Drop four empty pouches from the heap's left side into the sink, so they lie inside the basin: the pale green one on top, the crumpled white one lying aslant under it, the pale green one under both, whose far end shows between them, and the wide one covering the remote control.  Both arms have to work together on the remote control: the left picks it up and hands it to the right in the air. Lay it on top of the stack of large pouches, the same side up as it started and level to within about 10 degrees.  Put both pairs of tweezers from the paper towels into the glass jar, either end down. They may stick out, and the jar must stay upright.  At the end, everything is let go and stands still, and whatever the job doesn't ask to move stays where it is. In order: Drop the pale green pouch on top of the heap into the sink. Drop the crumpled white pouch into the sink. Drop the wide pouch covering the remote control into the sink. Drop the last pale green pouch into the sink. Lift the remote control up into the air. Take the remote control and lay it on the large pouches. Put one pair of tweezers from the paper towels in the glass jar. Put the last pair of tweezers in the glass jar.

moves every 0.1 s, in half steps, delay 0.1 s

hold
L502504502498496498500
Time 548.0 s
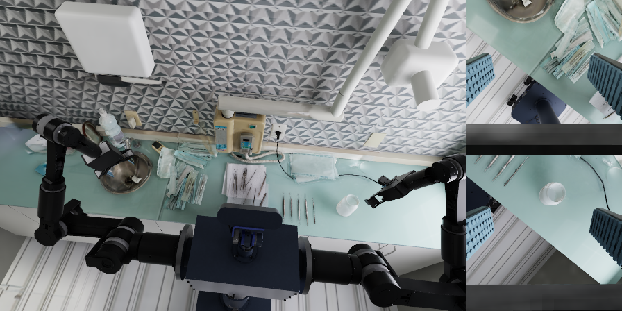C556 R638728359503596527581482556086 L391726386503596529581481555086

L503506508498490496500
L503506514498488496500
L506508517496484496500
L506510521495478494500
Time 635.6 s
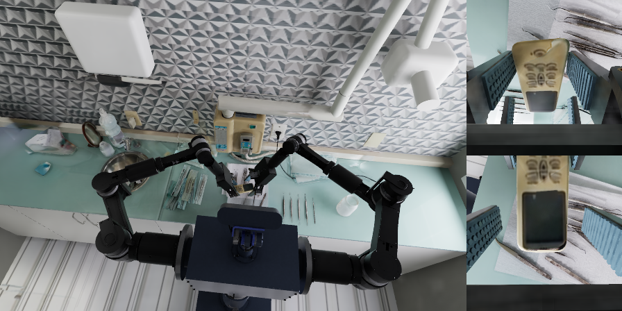C556 R520790397458591493483499599071 L507790395537593507483499598051

R500500500500502500486
R500500500500502500486
R500500500500500500486
R500500500500500500486
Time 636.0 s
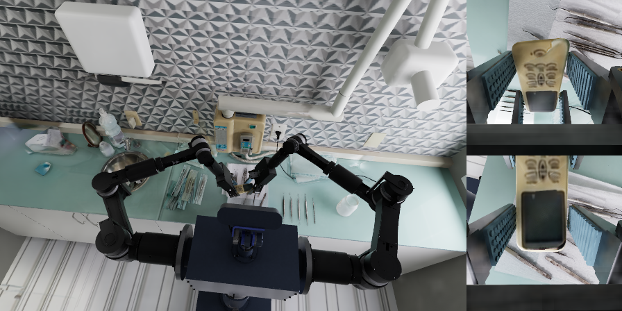C556 R520790397458591494483499599049 L507790395537593507483499598051

R500500500500500500486
R500500500500500500493
R500500500500500500493
R500500500500500500493
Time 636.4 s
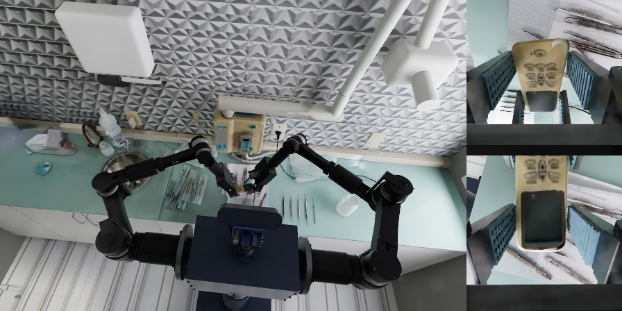C556 R520790397458591494483499599048 L507790395537593507483499599051

hold
hold
hold
L500500500500500500520
L500500500500500500520
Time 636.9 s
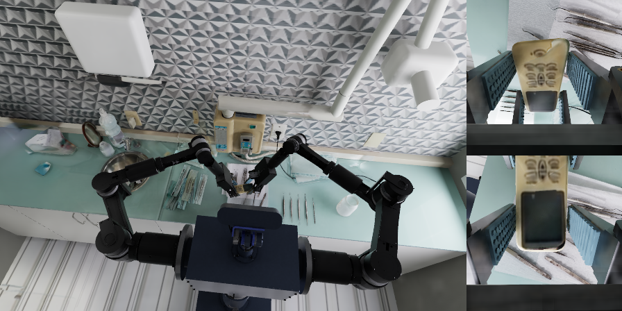C556 R520790397458591494483499599048 L507790395537593507483499598052

L500500500500500502517
L500500500500500500505
hold
hold
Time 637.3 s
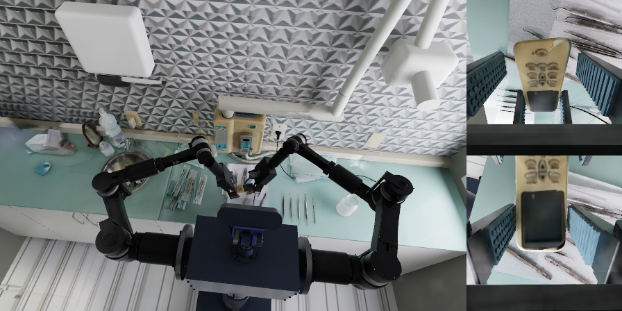C556 R520790397458591494483499599048 L507790395537593507482499598068

hold
L484458498500500500516
L467416495500500500516
L445420498500498500512
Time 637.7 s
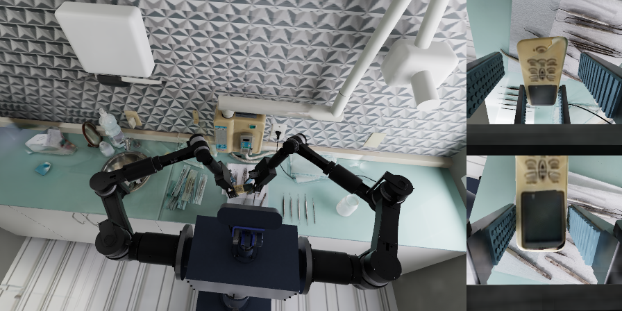C556 R520790397458591494483499599048 L505784394537593507483500598076

L431436495
L425440496
L423442498
L425442498
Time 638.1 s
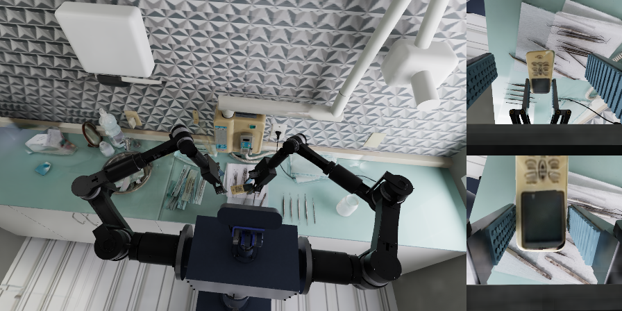C556 R520790397458591494483499599048 L491770393537593507482500598082

L425442496
L425442496
L425442496
L458466498
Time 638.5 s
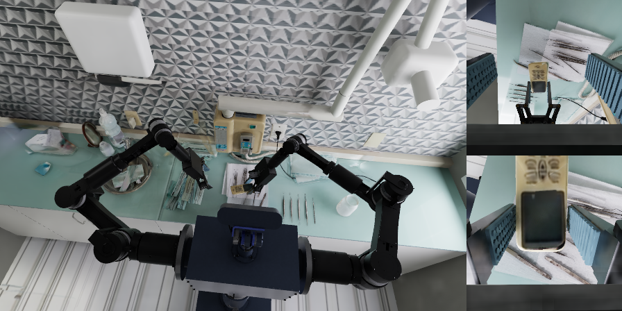C556 R520790397458591494483499599048 L474757392537593507482500598082

L490492501
hold
hold
R516502518500508500490
R561512564498528500490
